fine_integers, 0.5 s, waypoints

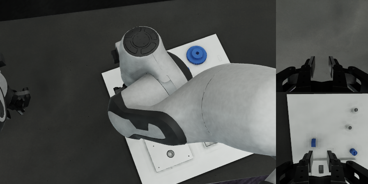R 459 -30 83, 1 1 -100, 17 -99 -1, 26. L 438 287 179, -1 -1 -100, 17 -99 1, 26. Camera 157 26 1007, 31 -6 -95, -18 -98 0
45920,-3027,8335,-31222,-2664,-245,2593,43823,28687,17875,31220,2697,-193,2587

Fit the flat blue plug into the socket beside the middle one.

46705,-1402,6440,-31276,-2838,-39,2583,42956,29064,18108,31283,2814,-52,2623
